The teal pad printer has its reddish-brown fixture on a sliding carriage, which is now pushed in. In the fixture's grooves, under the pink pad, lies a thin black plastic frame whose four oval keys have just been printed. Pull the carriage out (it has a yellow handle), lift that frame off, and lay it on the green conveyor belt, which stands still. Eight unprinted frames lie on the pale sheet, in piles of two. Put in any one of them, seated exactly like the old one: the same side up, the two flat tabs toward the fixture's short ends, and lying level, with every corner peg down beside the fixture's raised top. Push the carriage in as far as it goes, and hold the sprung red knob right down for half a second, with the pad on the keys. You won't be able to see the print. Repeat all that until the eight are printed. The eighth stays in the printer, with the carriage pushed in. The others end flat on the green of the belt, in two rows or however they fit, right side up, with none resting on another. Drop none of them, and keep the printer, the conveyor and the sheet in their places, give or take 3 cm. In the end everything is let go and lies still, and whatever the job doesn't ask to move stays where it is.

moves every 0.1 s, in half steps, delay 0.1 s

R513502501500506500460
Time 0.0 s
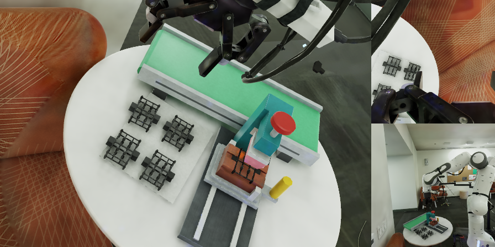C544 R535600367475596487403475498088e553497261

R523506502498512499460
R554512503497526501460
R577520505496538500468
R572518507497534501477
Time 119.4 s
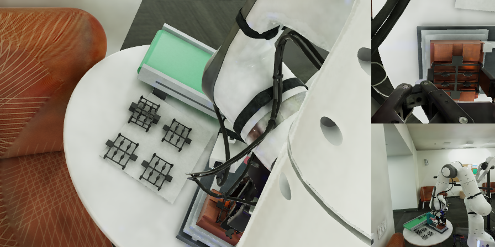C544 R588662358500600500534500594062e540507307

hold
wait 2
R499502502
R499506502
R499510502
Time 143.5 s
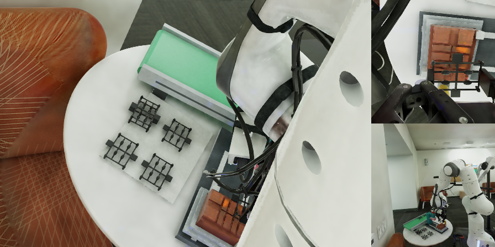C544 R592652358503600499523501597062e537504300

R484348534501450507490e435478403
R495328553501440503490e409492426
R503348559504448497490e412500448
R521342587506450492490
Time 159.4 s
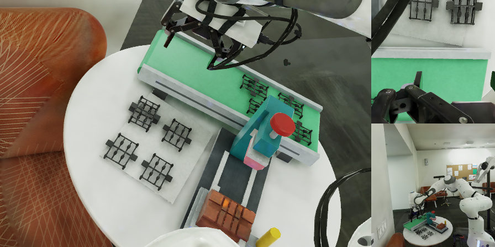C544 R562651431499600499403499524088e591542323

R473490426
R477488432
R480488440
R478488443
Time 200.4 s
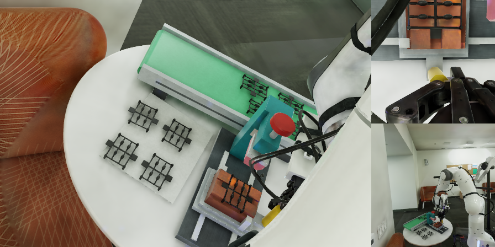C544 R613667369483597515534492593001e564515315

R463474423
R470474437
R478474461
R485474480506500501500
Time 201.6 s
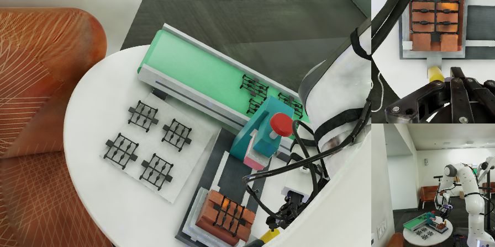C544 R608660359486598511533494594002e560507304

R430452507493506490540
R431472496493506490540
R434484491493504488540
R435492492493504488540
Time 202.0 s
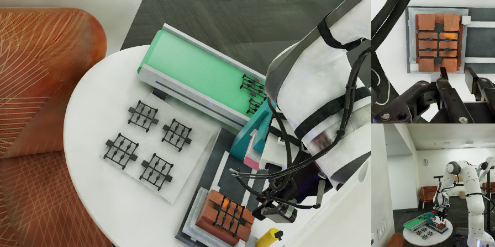C544 R598656360492599506533497594034e555503298

R445500494493504490540
R456508499495504491539
R477504502499504493531
R493510506499504493522
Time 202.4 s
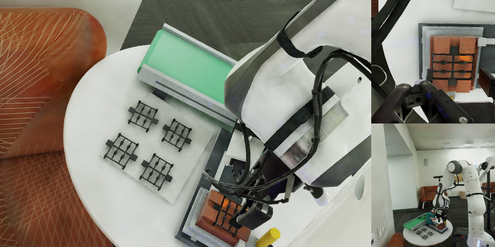C544 R589658358496600502533500595068e552503297

R502516505497504492514
R505518509497504492505
R503520512496504494500
R502520514498504495500
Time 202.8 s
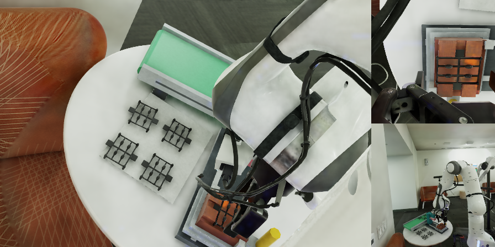C544 R588660356498600500533500594086e551503299

R502516519
R504516520
R508516521
R510510520
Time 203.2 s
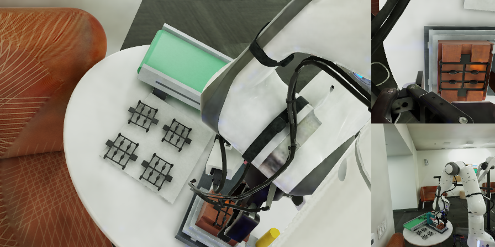C544 R587663356499600499534501594085e551505303

R512504521
R512500521
R511496523
R510494522
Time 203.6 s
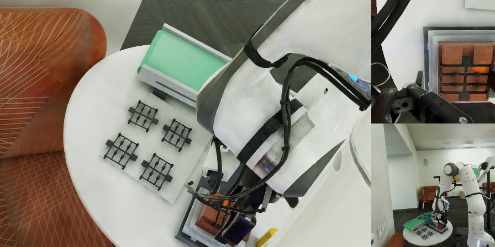C544 R587665356500600499535501594085e550506305

R510494522
R508496517
R504498511
R503500504
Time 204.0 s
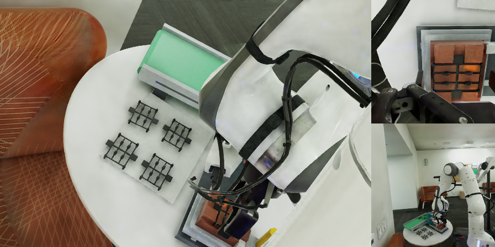C544 R588664358500600500535500594085e550506305

hold
hold
hold
hold
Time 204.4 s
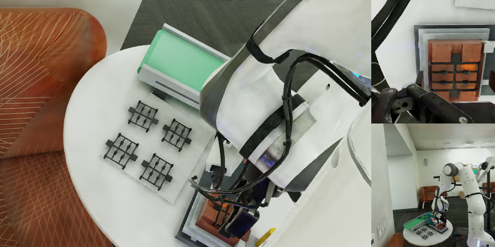C544 R589664359501600500535500594085e550506306

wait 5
R496500498499500502460
R498498499500500500460
R499498502500500500460
R499498502500500500460
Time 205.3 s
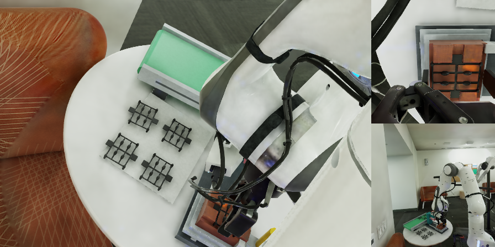C544 R588665358500600500535500594069e550506306

R499498502500500500460
R498498499500500500460
R498498499500500500460
R498498499500500500460
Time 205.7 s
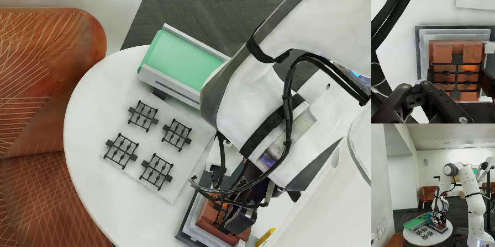C544 R588665358500600500535500594062e550506305

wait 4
R498490499
R499480497
R496464500500496500490
R493452501500492500490
R473440520502480501490
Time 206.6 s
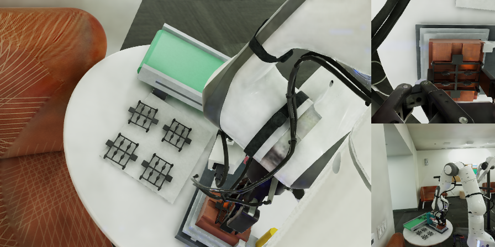C544 R589662359500600499532501595062e550505303

R453434540502468501490
R439440555502462501490
R438448566502460501490
R450462559500466500490
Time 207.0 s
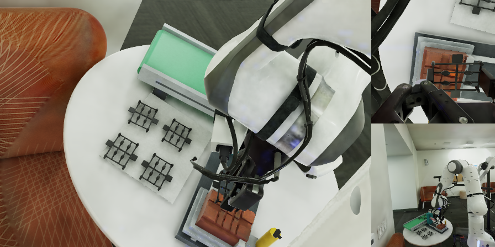C544 R582654365500600500516500599062e550502297

R462472566500462500490
R470478574499460497490
R478484571499462497490
R484492581499462497490
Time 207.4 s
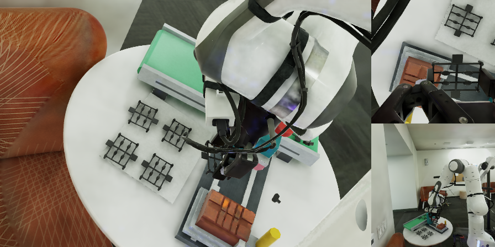C544 R575648374499600501498499600062e548502296

R492500589497458496490
R497506582497464496490
R504514590496462498490
R511518594496460498490
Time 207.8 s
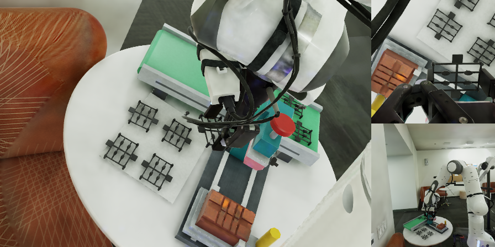C544 R573645386500600501478499598062e547503300

R515520586498464499490
R518524593498464499490
R519528597498462499490
R517528590497464501490
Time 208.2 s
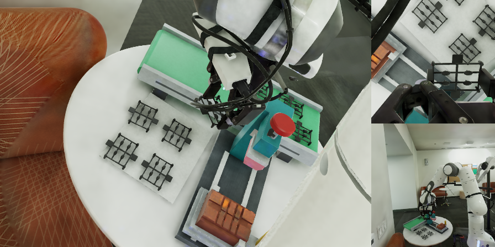C544 R574644397500600501460499592062e546507308

R519530595497464501490
R522532599497460501490
R519532591497464501490
R522534594497462501490
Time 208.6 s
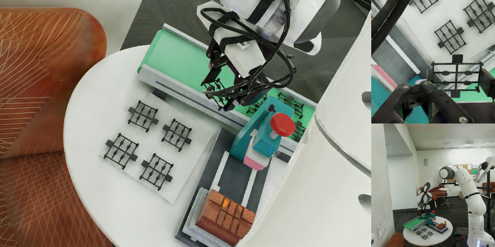C544 R577645409501600501443500582062e546513316

R522538599497460501490
R521536592499464502490
R523538597499464502490
R524540600499460502490
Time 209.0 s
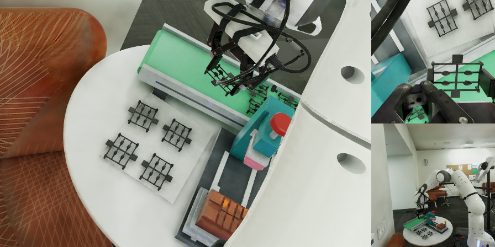C544 R580646421501600500429500570062e548520324

R521540592499464502490
R524544595499462502490
R524548600497460501490
R523548592498464499490
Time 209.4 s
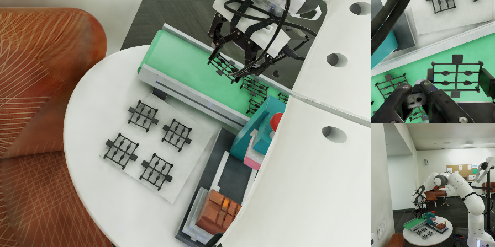C544 R584648432500600500417500556062e551528331

R525552589498464499490
R522556581500466500490
R521554574500470500490
R519550562500474500490
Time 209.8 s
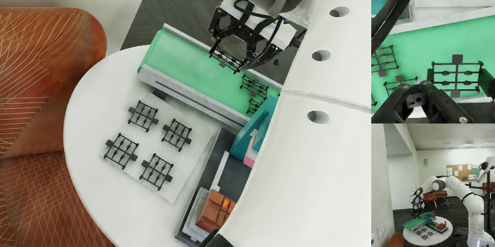C544 R586652443499600500409500541062e555538337

R515550549501478498490
R510550540501482498490
R505548531499486497490
R503546526498488499490
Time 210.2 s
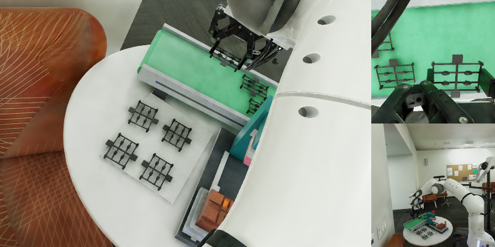C544 R588656448500600500405500532062e557546341

R505542522500488500490
R505542518500492500490
R505544513500494500490
R503540512
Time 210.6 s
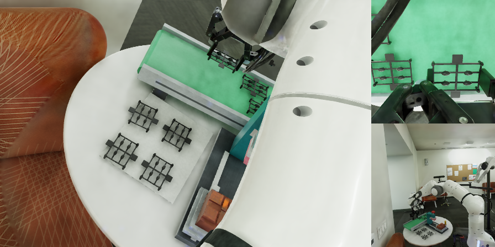C544 R589659450500600500404500528062e558550342

R501536512
R499530511
R500526509
R501524507
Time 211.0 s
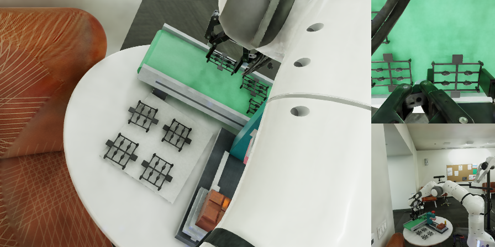C544 R589660450500600500404500528062e558552343

R501524507
R501522507
R500516504
R500508504
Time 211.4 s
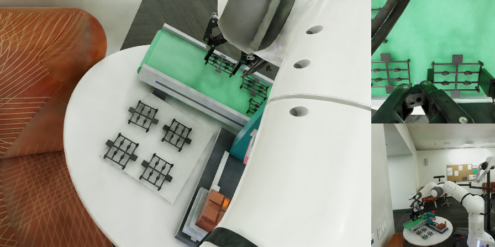C544 R589663451500600499404500527062e559554343

hold
R499496502
R500496500
hold
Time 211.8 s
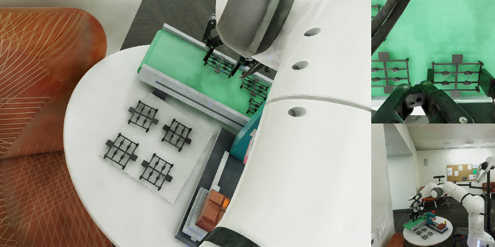C544 R589664452500600500404500526062e559555343

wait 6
R501504498
R500510500
R500514500
R500518500
R500516500
R501512503
R500508504503500499517
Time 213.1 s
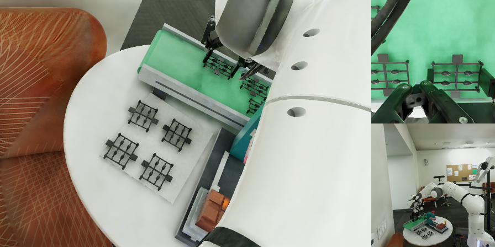C544 R589665451500600499404500526062e559556344

R502506505503500499517
R502506505503500499517
R502506505503500499510
R501496503
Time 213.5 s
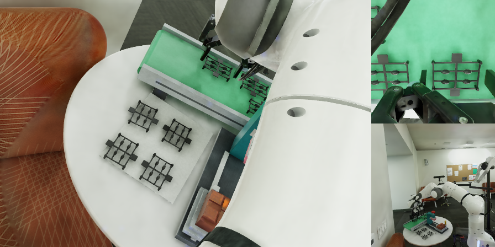C544 R589665451500600499404500526078e559556344

R500486500
R496472494500506500500
R494458489500512500500
R486444465500528500500
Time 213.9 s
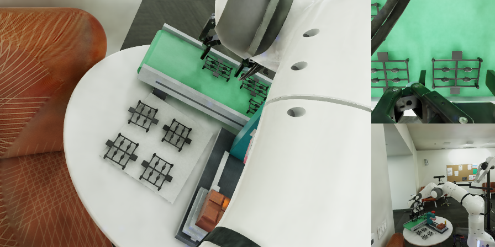C544 R589664452500600500404500527079e559555343

R475436440498542499500
R465440415497554501510
R457446398497558501510
R453460388497562501508
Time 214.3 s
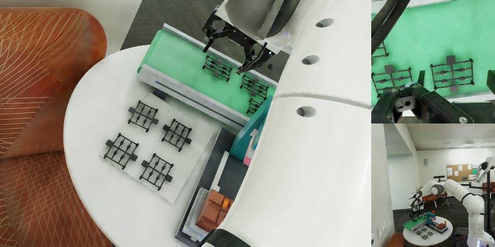C544 R587658447500600501410500543085e557546340

R452470380499564502500
R454480377499564502500
R455488375499564502500
R456494378499564502500
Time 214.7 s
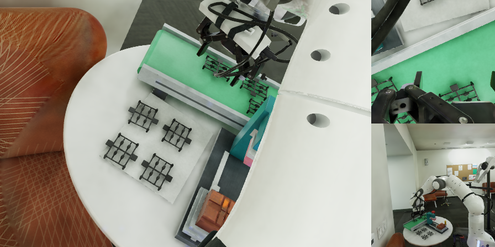C544 R581656435501600500425501566088e551533334

R457498380501566503500
R457500385501566503500
R458502387502566501500
R459504390502566501500
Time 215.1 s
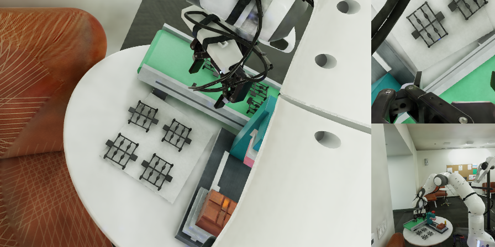C544 R576659420501600499447501585088e546525329

R458504392502564501500
R458504392503564504500
R459504395503566504500
R461506395503566504500
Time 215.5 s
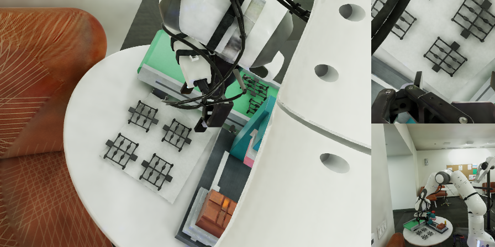C544 R570663407501600499474501596088e542520324

R461506395502566501500
R462510398502566501500
R463512405502562501500
R471506429503548504500
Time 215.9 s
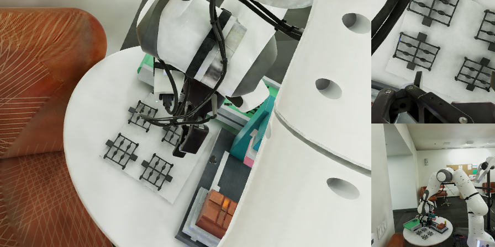C544 R564667393501600499503501600088e538517320

R479508441503544504500
R485508451503542504500
R485510456504540502500
R484510464504534502500
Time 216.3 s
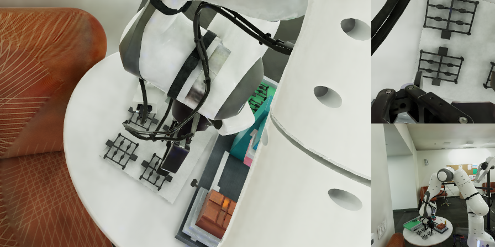C544 R561671385501600499521501598088e536516319

R486512474502528501500
R488512483501522503500
R493514490502520501500
R498516495502518501500
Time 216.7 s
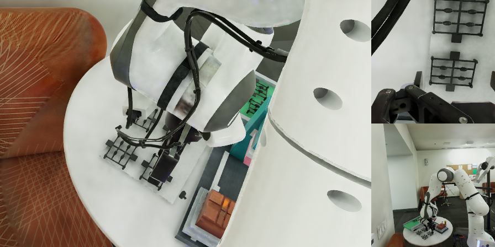C544 R559673382500600499530501595088e535516319

R500518496502516501500
R502520496502512501500
R504520497502512501500
R505514498502510501500
